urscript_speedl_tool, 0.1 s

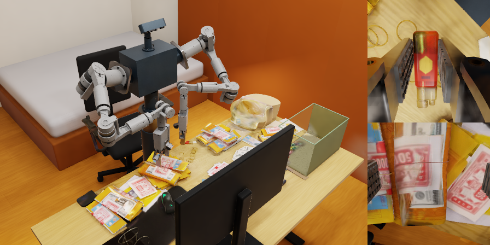R -105 1156 1350, 0 100 0, -42 0 -91, 79. L -4 1223 1602, -1 100 -1, 13 1 99, 21. Camera 1299, 0 56 83, 100 0 0

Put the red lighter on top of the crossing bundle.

speedl(in_tool([0.000, 0.000, 0.000, 0.00, 0.00, 0.00]), a=5) # right
rq_move(0) # right
speedl(in_tool([-0.088, 0.016, -0.099, 0.17, 0.05, 0.23]), a=5) # left
rq_move(204) # left
